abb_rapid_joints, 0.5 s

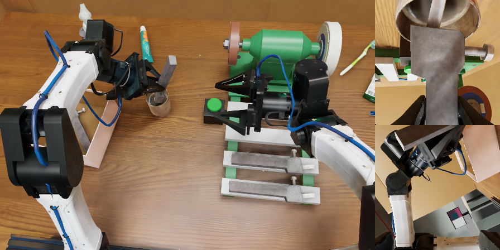R joints 12 91 49 21 -70 96, 332 -15 237, 12 99 -11, -43 -5 -90, 74. L joints 1 115 91 -50 44 -106, 435 137 142, 20 -69 -69, 98 20 8, 25. Camera -4 2 846, 42 7 -91, 5 -100 -6
T_ROB_R: MoveAbsJ [11.9,91.5,48.8,20.5,-70.4,96.3], vmax, fine, tool0;
T_ROB_R: g_MoveTo 73.8;
T_ROB_L: MoveAbsJ [0.8,115.2,90.7,-49.6,43.8,-105.5], vmax, fine, tool0;
T_ROB_L: g_MoveTo 24.5;

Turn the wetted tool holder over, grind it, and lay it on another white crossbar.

T_ROB_R: g_MoveTo 74.0;
T_ROB_L: MoveAbsJ [1.0,113.1,98.1,-55.8,44.9,-104.9], vmax, fine, tool0;
T_ROB_L: g_MoveTo 0.0;
